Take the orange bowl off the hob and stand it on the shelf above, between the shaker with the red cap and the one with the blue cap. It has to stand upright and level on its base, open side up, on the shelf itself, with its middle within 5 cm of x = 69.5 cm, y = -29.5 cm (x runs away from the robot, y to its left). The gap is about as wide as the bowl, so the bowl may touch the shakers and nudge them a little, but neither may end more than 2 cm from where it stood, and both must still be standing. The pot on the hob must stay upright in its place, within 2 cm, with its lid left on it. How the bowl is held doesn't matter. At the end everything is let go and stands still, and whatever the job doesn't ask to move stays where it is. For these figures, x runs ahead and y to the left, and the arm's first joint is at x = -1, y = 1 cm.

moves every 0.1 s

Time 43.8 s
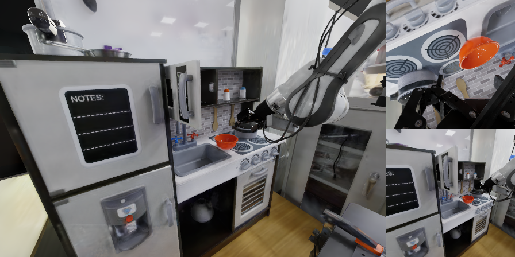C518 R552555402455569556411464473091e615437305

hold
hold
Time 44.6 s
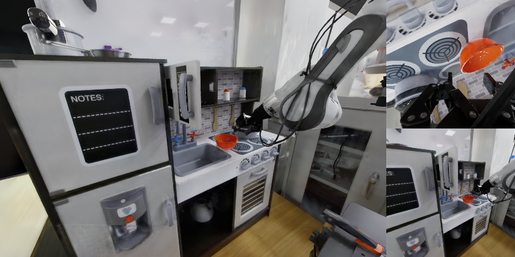C518 R549560404454569556411463474056e613441311

R485536522501499498490
R487532521
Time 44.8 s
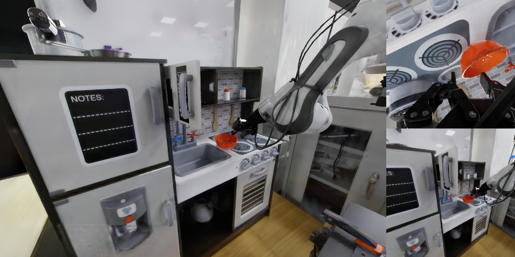C518 R547565407454569556411462474050e612445316

R490528520
R493522517
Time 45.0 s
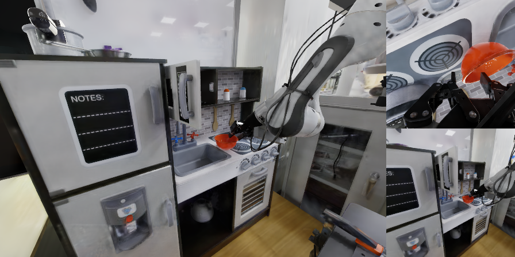C518 R545568409454569556411462473050e611448319

R496517514
R499512509e498511510
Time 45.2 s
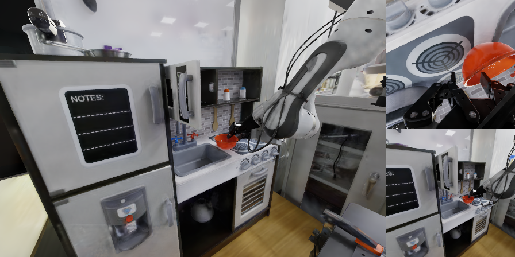C518 R544570411454569556411462473050e610450321

R501509506e499507506
R502506503501500498460
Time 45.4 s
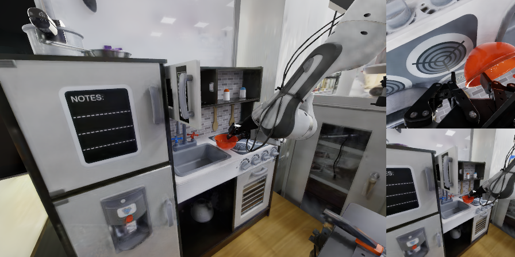C518 R543571412454569556411463473049e611451322

R502505501501500498460
R502504500501500498460
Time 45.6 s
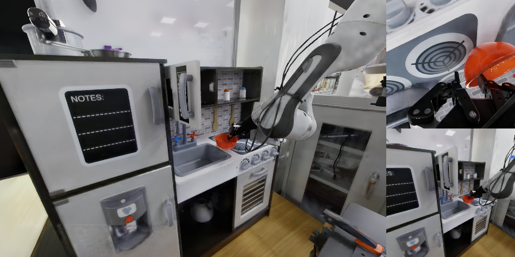C518 R543571412454569556411463473034e611451322

R503504500501500498463
R501503499500500498472
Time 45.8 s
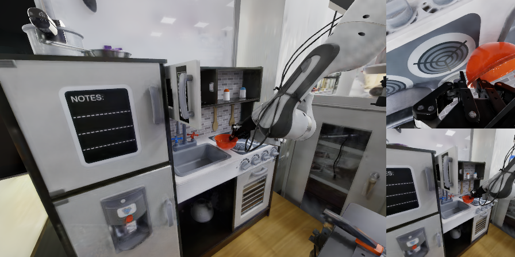C518 R544571413455569557411463473015e611451323

R500502499500500499481
R499501498500499499490
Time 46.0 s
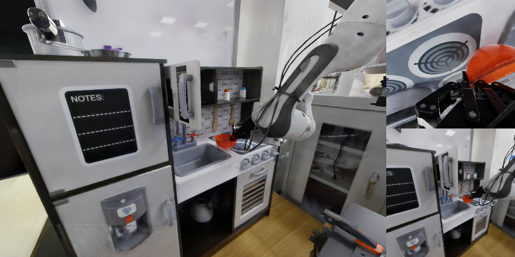C518 R544571413455569557411464473010e611451323

R499501498500499499490
R500501498500500500490
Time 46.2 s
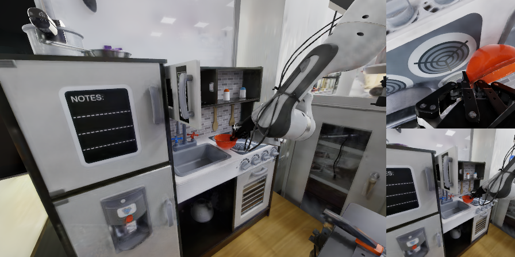C518 R544571413455569557411464473010e611451323

R500501498
R500501498
R500501498
R500501498
R501494498
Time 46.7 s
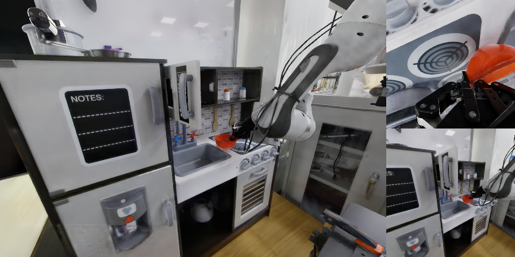C518 R544571412455569557411464473010e611451323

R502487498
R508475500
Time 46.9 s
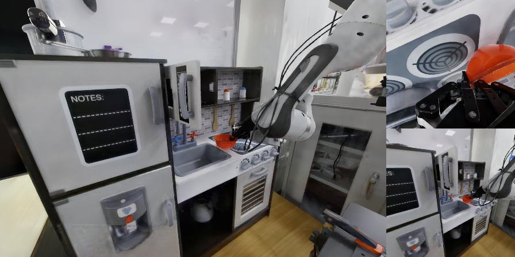C518 R543571412455569557411464473010e611451322

R515463502
R531453505499503499490
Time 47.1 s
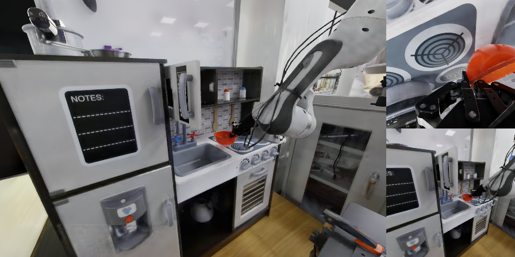C518 R544566414454567558411463473010e613449320

R544449505498504498490
R555449506498507498490
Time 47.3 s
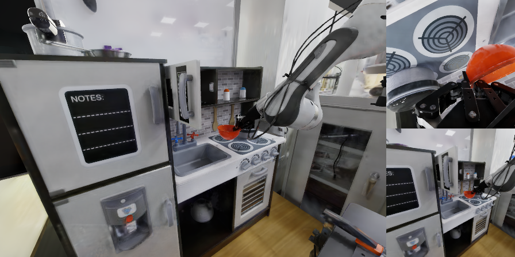C518 R550558416455566560411462474010e617446314

R560451506498509498490
R561453508497511498490
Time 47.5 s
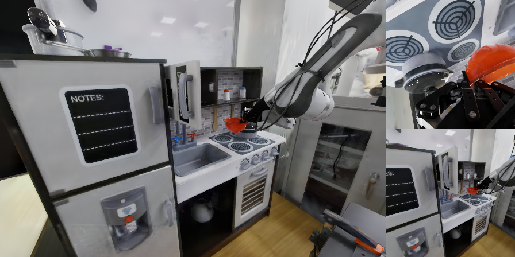C518 R559551418457566562410462478010e621443308

R559454509497512498490
R555453512498512498490
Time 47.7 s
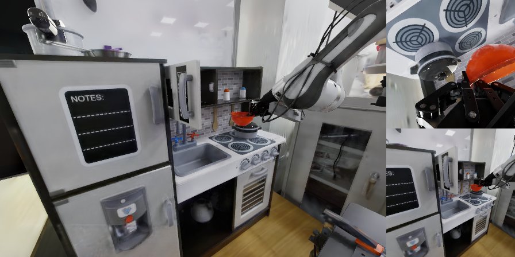C518 R567544420460565565409461484010e624440301

R553451514498513498491
R550449518498513498490
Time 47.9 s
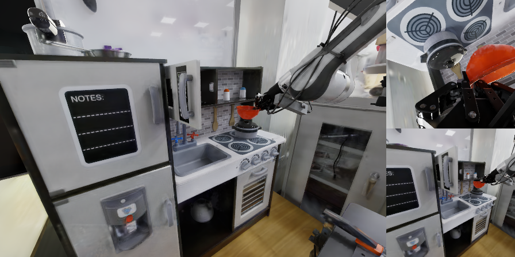C518 R574537422464565567409460489010e626438296

R548446522498513498490
R543443525499512498491
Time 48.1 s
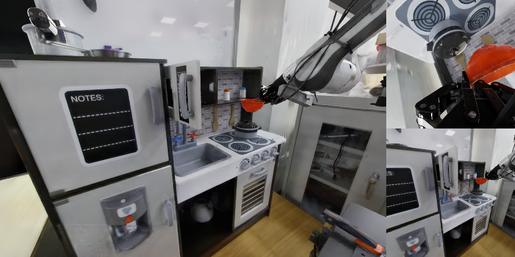C518 R580529425467564569409460494010e627436291

R539441526499512498491
R532446525498511498490
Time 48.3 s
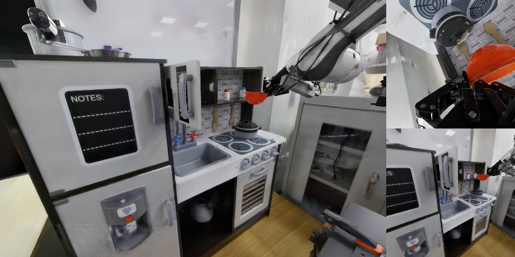C518 R585521429470564571409459498010e627435288

R526450523498510498491
R519466516498507498490
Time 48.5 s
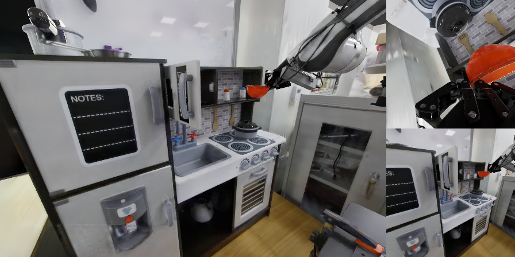C518 R587514432472563572409459500010e627434286

R514480509498505498491
R512490504497504498491
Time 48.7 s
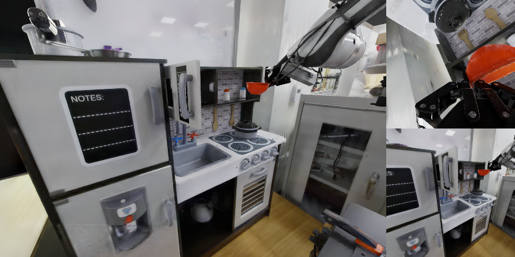C518 R587512433473563572409459501010e627434286

R512494502497504498490
R512494503497504498491
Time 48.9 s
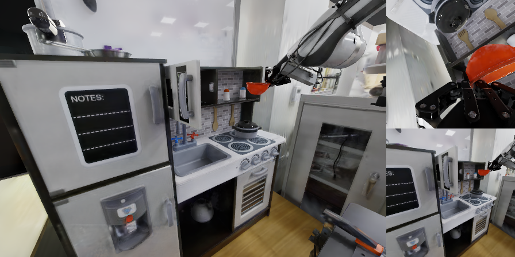C518 R587512433473564572409459502010e627434286

R512494503498504498491
R511494503498504498491
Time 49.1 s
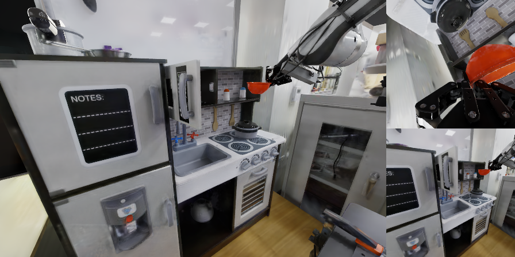C518 R589511433474565572409460503010e626433285

R507496502499503498491
R504498501
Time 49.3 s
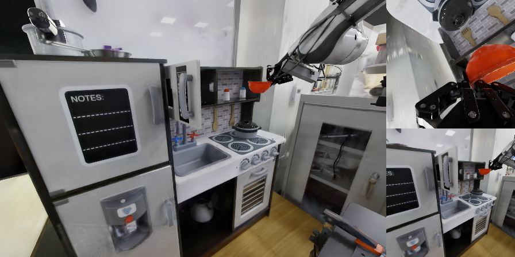C518 R590510433476565572408460505010e625433285

hold
hold
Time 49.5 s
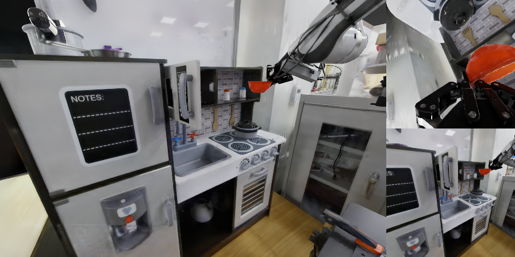C518 R590510434477566572408461506010e624432285

hold
hold
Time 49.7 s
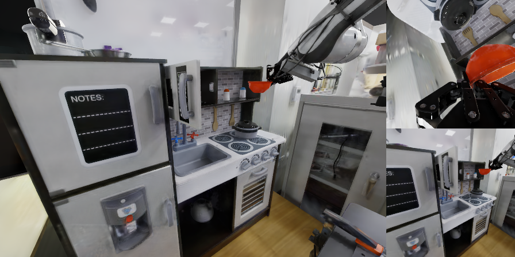C518 R590510434477566572408461506010e624432285

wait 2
R490505503500501500491
R480508507500504500491
